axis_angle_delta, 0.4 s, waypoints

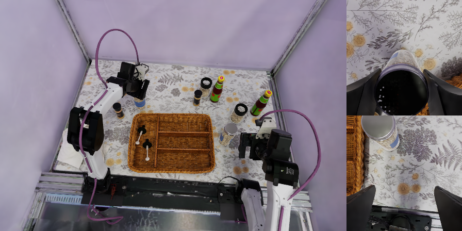R 160 -307 202, 70 7 -71, 9 -100 -1, 84. L 448 200 118, 57 -25 -78, -40 -92 1, 58. Camera -156 2 990, 49 2 -87, 6 -100 2

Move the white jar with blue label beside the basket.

right rotation: 0.13 0.99 0.03 0.1; gripper: 8.5
left position: 0.1 0.0 3.0; rotation: -0.39 -0.92 -0.02 1.1; gripper: 1.8
